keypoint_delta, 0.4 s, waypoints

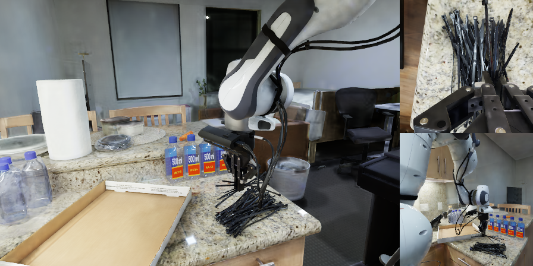R 106 322 650, -2 100 1, -57 -2 82, 10. Camera 422, -1 24 97, 100 2 0

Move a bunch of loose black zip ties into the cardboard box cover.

R439457480493499509505499493
